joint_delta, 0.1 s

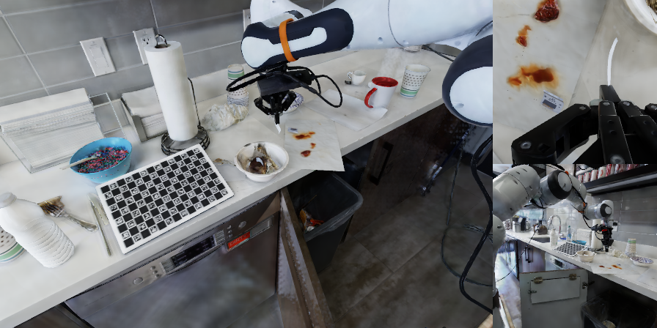R joints 19 47 -17 -63 7 107 24, 751 81 93, -2 -11 -99, 35 93 -11, 2. Camera 178 514 530, 66 -36 -65, -52 -86 -5

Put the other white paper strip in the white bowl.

R569396518352446546403498
